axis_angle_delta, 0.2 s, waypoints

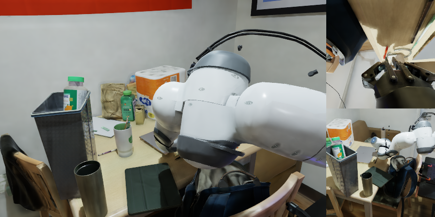R 605 -137 70, -10 -68 -73, 99 -16 1, 23. Camera -45 495 612, 79 -48 -37, -53 -85 -4

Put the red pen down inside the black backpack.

position: -0.6 -0.5 -0.6; rotation: 0.60 0.22 -0.77 2.6; gripper: 2.2
